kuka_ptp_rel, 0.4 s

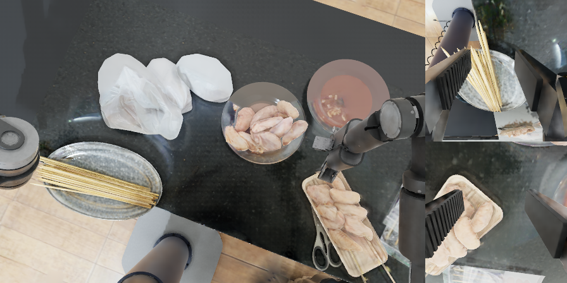R joints -36 71 55 -75 39 117 -63, 546 -316 104, -2 -8 -100, 100 -1 -2, 60. L joints -142 -112 25 -111 51 136 -15, 314 417 95, -2 -48 -88, 100 -7 1, 45. Camera 371 -88 832, 16 6 -99, 35 -94 0

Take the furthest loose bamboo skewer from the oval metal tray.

R: PTP_REL {A1 7.54, A2 6.76, A3 -7.69, A4 14.57, A5 1.52, A6 -8.81, A7 -37.94}
R: GRIP(59.4)
L: PTP_REL {A1 -3.54, A2 2.78, A3 -10.30, A4 0.36, A5 3.45, A6 -2.75, A7 3.67}
L: GRIP(46.1)
